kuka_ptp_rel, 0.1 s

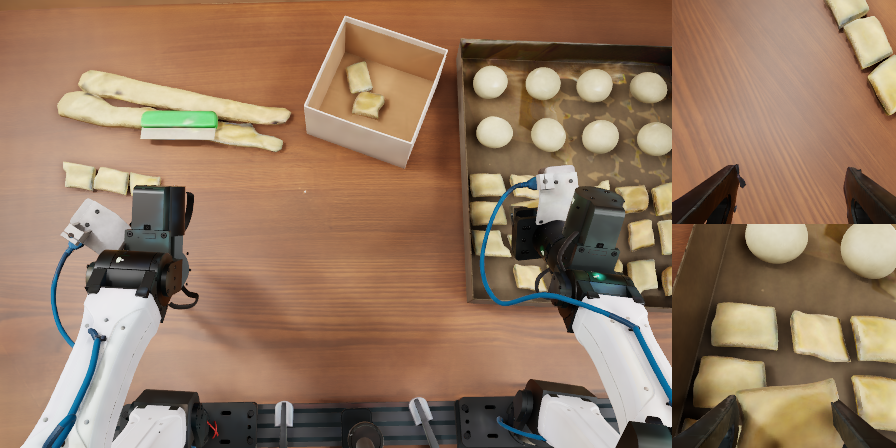R joints -8 68 26 -5 -9 -10, 306 -271 85, 67 5 -74, 8 -100 0, 44. L joints -4 67 40 -42 -35 -55, 243 329 126, 32 55 -77, 85 -53 -2, 52. Camera 38 27 919, 29 0 -96, -2 -100 -1

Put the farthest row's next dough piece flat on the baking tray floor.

R: PTP_REL {A1 -3.13, A2 0.95, A3 -0.40, A4 1.19, A5 -1.07, A6 -1.40}
R: GRIP(41.8)
L: GRIP(52.6)
